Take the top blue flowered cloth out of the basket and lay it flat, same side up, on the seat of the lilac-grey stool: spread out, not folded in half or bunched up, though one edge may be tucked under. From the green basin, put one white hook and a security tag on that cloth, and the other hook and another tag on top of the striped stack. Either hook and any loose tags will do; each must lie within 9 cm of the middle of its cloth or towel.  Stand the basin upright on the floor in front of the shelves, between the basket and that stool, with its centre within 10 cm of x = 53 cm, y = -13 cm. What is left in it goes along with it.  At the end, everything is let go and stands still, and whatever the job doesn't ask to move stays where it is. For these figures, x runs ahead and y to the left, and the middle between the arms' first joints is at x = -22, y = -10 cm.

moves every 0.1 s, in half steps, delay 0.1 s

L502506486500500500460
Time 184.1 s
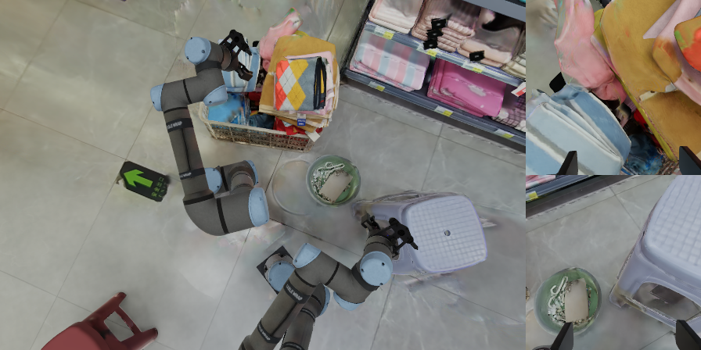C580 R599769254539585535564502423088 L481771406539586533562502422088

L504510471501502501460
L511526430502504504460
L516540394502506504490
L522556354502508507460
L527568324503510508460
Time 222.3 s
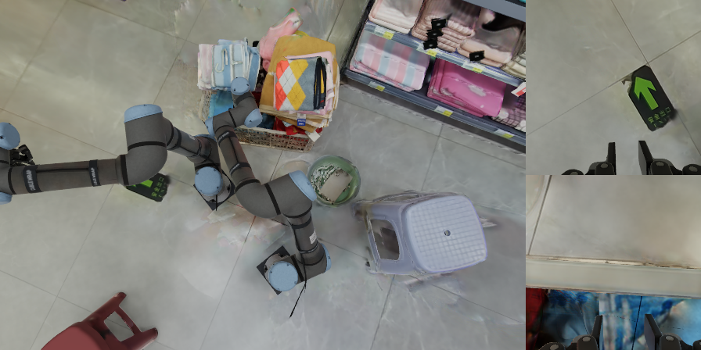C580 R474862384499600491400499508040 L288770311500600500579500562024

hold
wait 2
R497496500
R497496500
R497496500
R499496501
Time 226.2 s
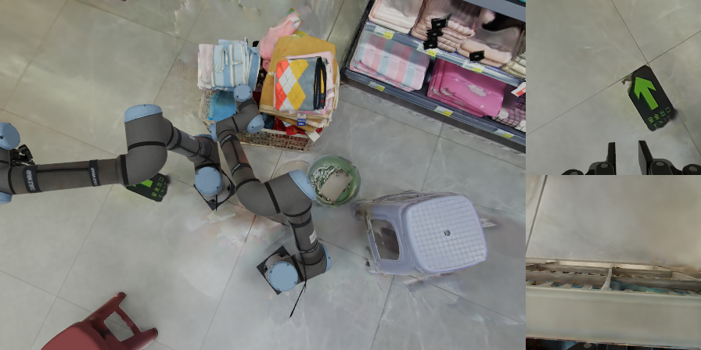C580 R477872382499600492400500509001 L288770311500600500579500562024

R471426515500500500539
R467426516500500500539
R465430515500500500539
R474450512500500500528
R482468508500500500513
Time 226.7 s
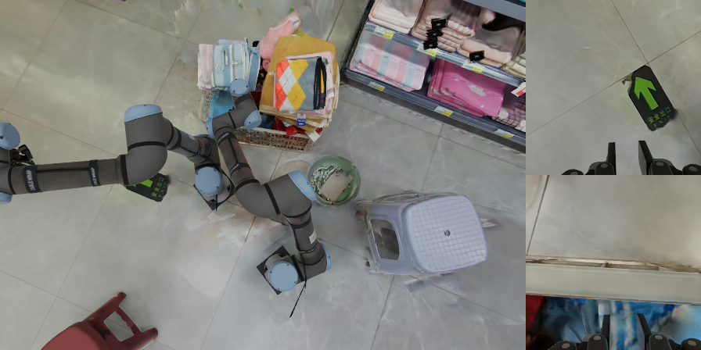C580 R473863384499600492400500509033 L288770311500600500579500562024

R489482504
R493492502
R496496502
hold
hold
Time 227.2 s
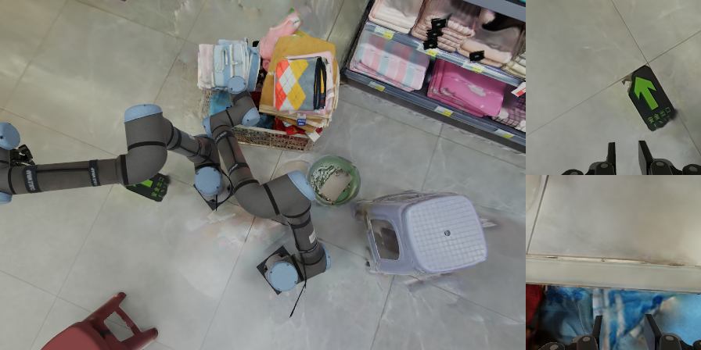C580 R472859385499600492400500509040 L288770311500600500579500562024

hold
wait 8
R511514494
R522526490
R535546485
R543558482
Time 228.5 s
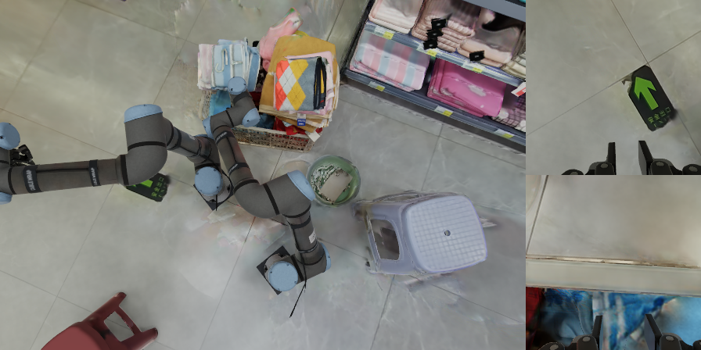C580 R472861384499600492400500509040 L288770311500600500579500562024

R537560485
R528556490
R518540495
R510528498
R506516500
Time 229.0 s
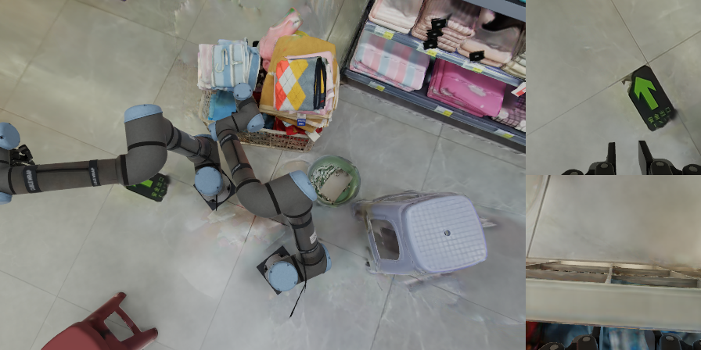C580 R477869382499600492400500509040 L288770311500600500579500562024

R503508500
hold
hold
hold
R500496500
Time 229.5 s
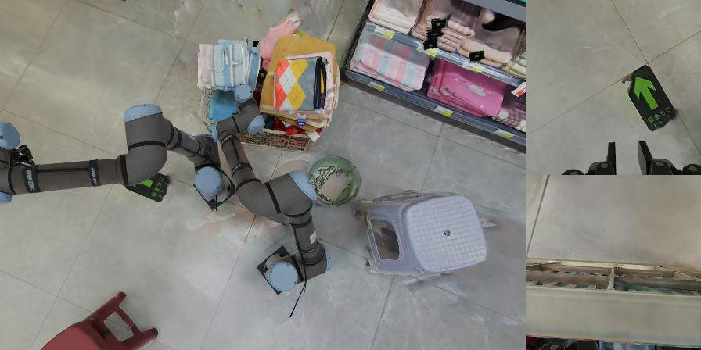C580 R477871382499600492400500509040 L288770311500600500579500562024

R500496500
hold
hold
R499496501
R499496501
R499496501
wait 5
R500504500
R500504500
R500506500
R500506500
R501508499
R501510499
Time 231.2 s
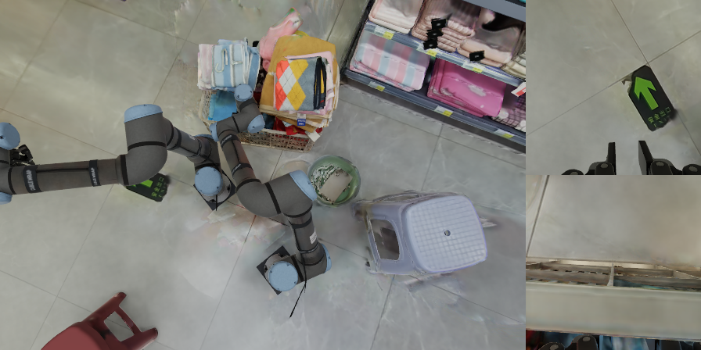C580 R477871382499600492400500509040 L288770311500600500579500562024

R501510499
R501510499
R501510499
R500510497
R500510497
R501508499
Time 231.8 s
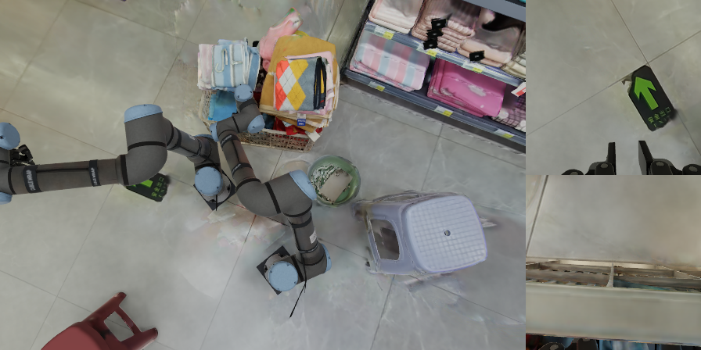C580 R477872383499600492400500509040 L288770311500600500579500562024

R501508499
R501506499
R501504499
hold
hold
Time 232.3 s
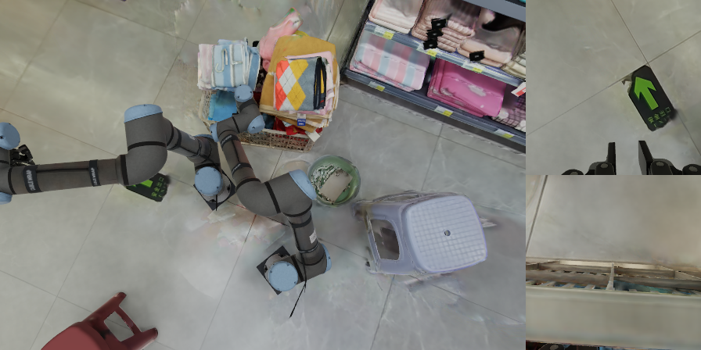C580 R477873383499600492400500509040 L288770311500600500579500562024

hold
R501502499499500501461
R501502499499500501461
R501500499500500500461
R500500500
R503500500500500500472
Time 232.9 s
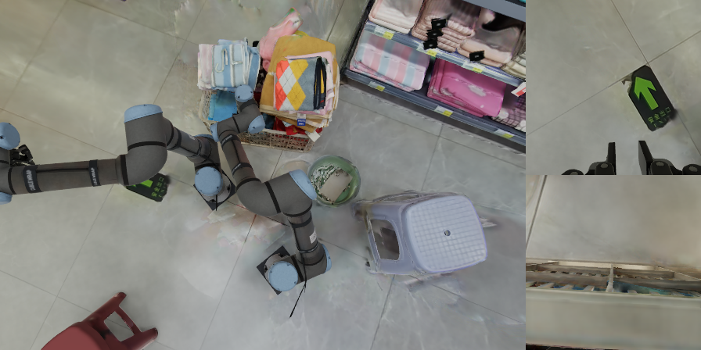C580 R478873382499600492400499509022 L288770311500600500579500562024

R497500500500500500485
R500492497501500501491
R499492499501500501492
R499492499501500501492
R499492499
